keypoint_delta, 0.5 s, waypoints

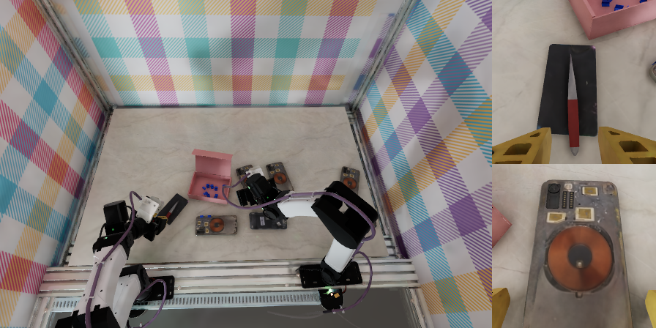R 52 934 456, -24 72 65, 92 -3 38, 92. L -280 898 325, 35 71 61, 87 -1 -49, 31. Camera 965, 2 86 52, 100 -2 0

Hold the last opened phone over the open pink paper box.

R522437457469498448444500507 L500500500504500498496500502
